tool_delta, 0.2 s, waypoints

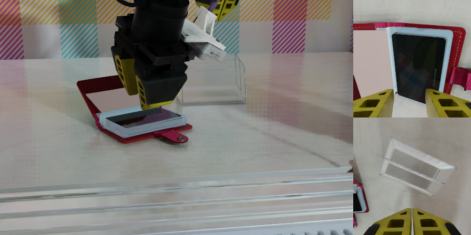R 59 61 728, -6 100 8, 84 1 54, 0. L -44 149 576, -23 92 30, 55 38 -74, 30. Camera 197, 0 30 95, 100 0 0

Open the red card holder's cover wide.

R508466516500498498500 L498499504502499500500
